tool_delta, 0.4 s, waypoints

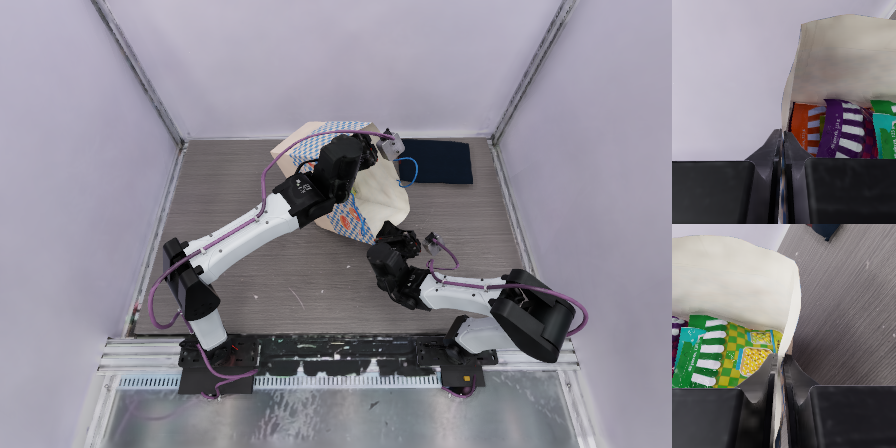R 129 818 464, 26 17 95, 49 83 -28, 6. L 7 587 559, 26 19 95, 48 83 -30, 3. Camera 972, -2 87 50, 100 2 0

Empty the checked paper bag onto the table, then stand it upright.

R477543497504508519497 L521545482505510521497
